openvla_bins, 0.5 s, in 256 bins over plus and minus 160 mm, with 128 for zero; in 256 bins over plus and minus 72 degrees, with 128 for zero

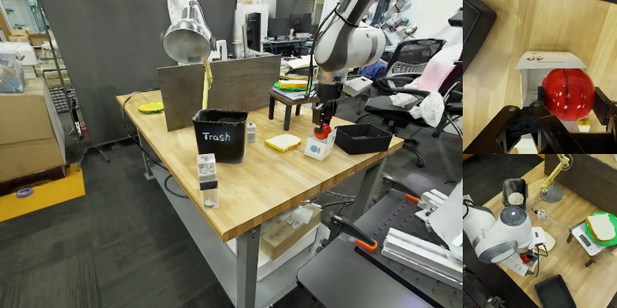R 322 -89 812, 4 87 50, -71 37 -60, 52. Camera 445, -2 -87 -49

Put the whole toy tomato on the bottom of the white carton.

134 137 140 128 128 128 34
